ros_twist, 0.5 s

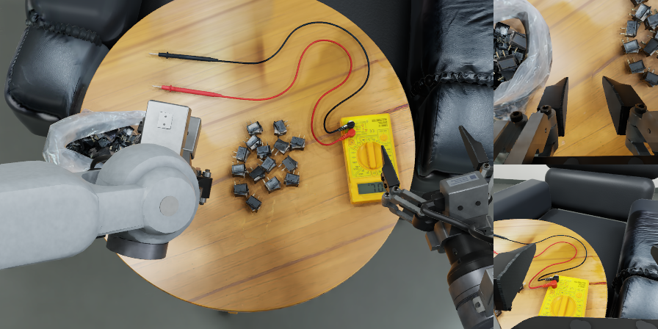R 418 -211 164, 95 15 -27, 15 -99 -1, 98. L 418 85 90, 28 -8 -96, -29 -96 0, 33. Camera 170 28 1112, 24 -2 -97, -10 -99 0

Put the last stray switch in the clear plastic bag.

right_twist: {linear: {x: 0.000, y: 0.000, z: 0.000}, angular: {x: 0.00, y: 0.00, z: 0.00}}
right_gripper: {position: 0.098}
left_twist: {linear: {x: -0.052, y: -0.103, z: -0.042}, angular: {x: 0.01, y: -0.01, z: -0.03}}
left_gripper: {position: 0.034}
